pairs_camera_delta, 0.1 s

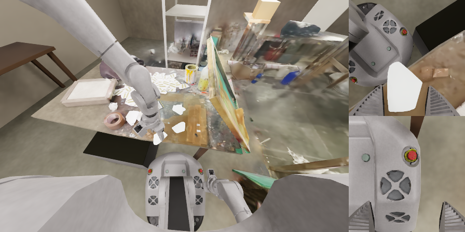R 241 542 771, -2 54 84, 100 1 1, 119. L -106 121 616, -1 57 82, -73 -57 38, 77. Base. Head 0 55. Camera 609, 1 -57 -82

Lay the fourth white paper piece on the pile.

R: position x=+0 y=+0 z=+0 rotation rx=-0.1 ry=+0.1 rz=+0.0 | L: position x=+0 y=+6 z=+7 rotation rx=-0.1 ry=+0.0 rz=+0.0 grip=+1 | base forward=+0 left=+0 turn_left=+0.0 | head pan=+0.0 tilt=-0.1
